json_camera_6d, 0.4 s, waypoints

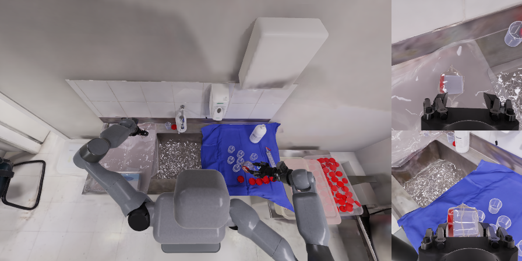R 335 226 1013, -49 2 87, 67 -63 40, 54. L -415 20 1325, 5 13 99, 95 30 -9, 68. Camera 1637, 2 -47 -88
{"right": {"position": [0.335, 0.226, 1.013], "rotation": [-0.552, -0.780, -0.295, 0.672, -0.625, 0.397], "gripper": 0.054}, "left": {"position": [-0.415, 0.020, 1.325], "rotation": [0.310, -0.944, 0.111, 0.949, 0.302, -0.090], "gripper": 0.068}}

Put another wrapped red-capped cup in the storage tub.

{"right": {"position": [0.335, 0.226, 1.013], "rotation": [-0.551, -0.780, -0.296, 0.671, -0.625, 0.399], "gripper": 0.052}, "left": {"position": [-0.441, 0.013, 1.338], "rotation": [0.285, -0.950, 0.130, 0.958, 0.283, -0.033], "gripper": 0.068}}
